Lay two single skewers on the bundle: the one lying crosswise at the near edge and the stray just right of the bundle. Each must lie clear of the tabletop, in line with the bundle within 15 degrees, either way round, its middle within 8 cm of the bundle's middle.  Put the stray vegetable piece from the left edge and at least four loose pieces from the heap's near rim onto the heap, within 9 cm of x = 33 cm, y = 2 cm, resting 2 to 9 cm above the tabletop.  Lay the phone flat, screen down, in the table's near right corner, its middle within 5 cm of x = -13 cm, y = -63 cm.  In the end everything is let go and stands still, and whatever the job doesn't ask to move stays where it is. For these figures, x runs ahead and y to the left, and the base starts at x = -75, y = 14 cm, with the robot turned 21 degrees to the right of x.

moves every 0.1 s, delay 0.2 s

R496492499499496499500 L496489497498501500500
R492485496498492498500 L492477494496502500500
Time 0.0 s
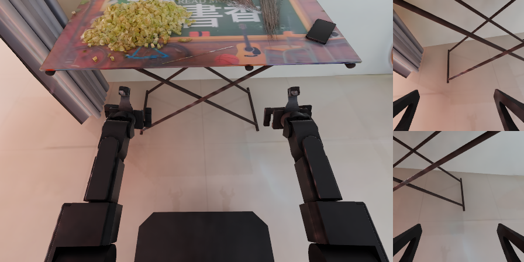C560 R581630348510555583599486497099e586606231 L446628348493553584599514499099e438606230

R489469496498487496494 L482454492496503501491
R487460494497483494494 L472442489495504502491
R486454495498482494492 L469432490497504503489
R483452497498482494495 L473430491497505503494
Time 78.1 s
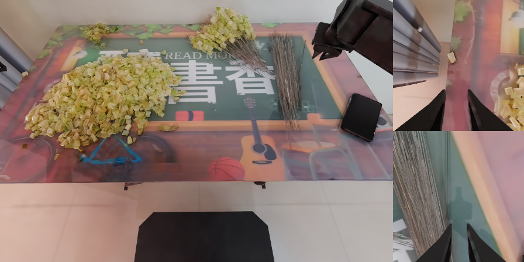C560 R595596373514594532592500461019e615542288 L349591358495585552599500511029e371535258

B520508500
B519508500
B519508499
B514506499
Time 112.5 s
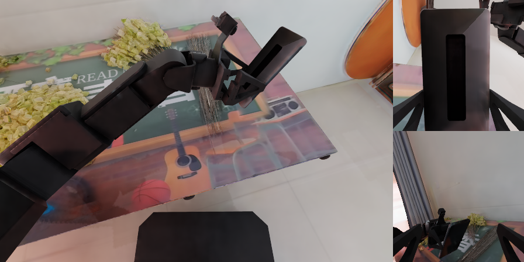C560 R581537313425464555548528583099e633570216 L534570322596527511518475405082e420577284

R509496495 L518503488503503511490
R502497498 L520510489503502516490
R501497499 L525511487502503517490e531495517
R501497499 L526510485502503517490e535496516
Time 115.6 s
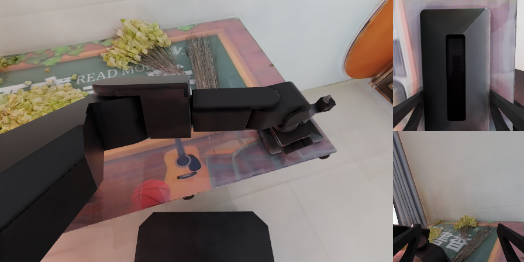C560 R588535311429464561553528580099e633568210 L560610307536593508527498404082e465560304

hold
hold
hold
L500500500500500500515
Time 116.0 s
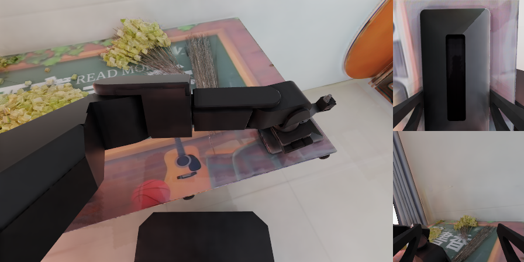C560 R588535311429464561553528580099e633568210 L560610308536593509527499404082e465559304

L500500500500500500515
L500500500500500500512
hold
hold
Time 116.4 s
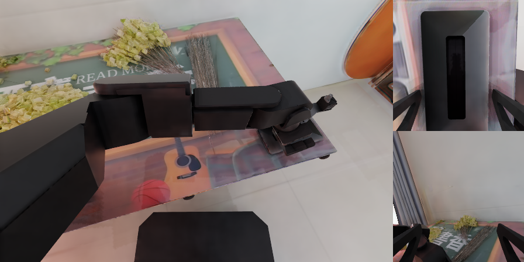C560 R588535311429464561553528580099e633568210 L561609308536593509527499404094e465559304

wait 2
L498489499
L497476498
L492457493
L485445488
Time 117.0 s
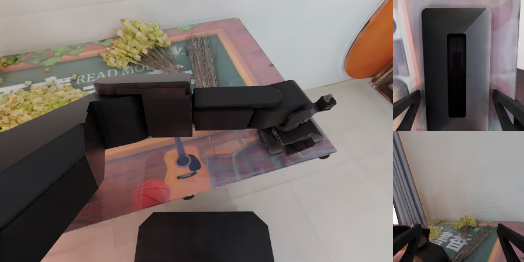C560 R588535311429464561553528580099e633568210 L560608308534594509528499404095e465558304

L477449484500501497500
L470459484e473468512
L479478489e481474509
L488490499504503500500
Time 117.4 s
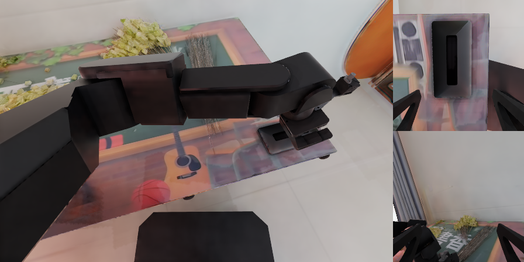C560 R588535311429464561553528580099e633568210 L555590302536593508528498404095e462552307

L495503498
L494505499
L494505500
L494505500
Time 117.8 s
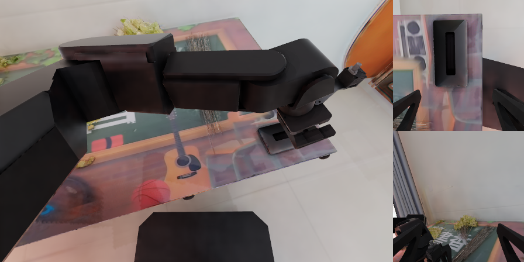C560 R588535311429464561553528580099e633568210 L552584301537592510527500404095e458545310

L495504500
L497502500
hold
hold
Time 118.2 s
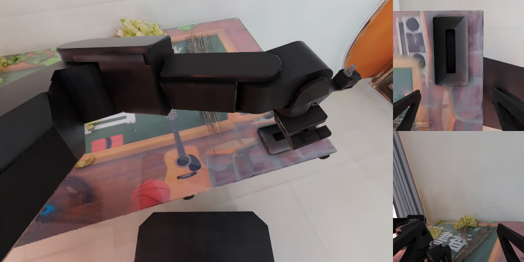C560 R588535311429464561553528580099e633568210 L551585301537593509527499404095e457546310

hold
hold
hold
hold
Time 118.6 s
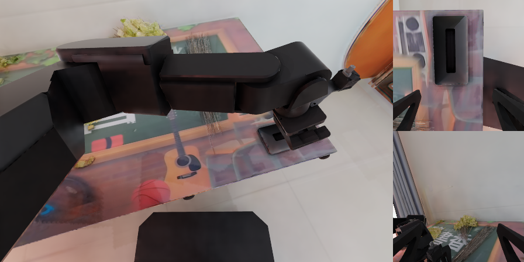C560 R588535311429464561553528580099e633568210 L551585301537593509527499404095e457546310

hold
hold
hold
hold
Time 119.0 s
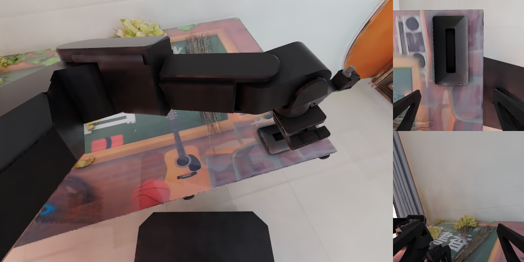C560 R588535311429464561553528580099e633568210 L551585301536593509527499404095e457546310

hold
hold
hold
hold
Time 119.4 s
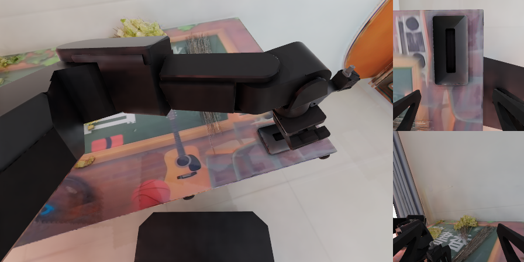C560 R588535311429464561553528580099e633568210 L551585301536593509527499404095e457546310

done
